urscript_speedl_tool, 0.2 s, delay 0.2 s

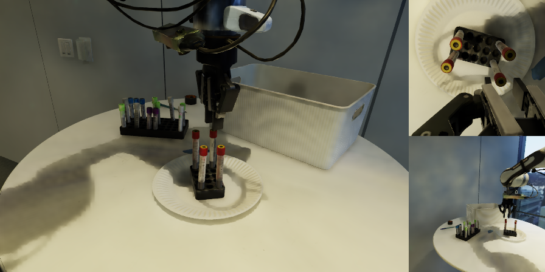R 24 212 510, 0 100 0, -41 0 91, 30. Camera 346, 1 44 90, 100 -3 0

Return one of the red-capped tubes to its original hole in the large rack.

speedl(in_tool([-0.001, 0.002, 0.062, 0.00, 0.00, 0.00]), a=5)
rq_move(166)
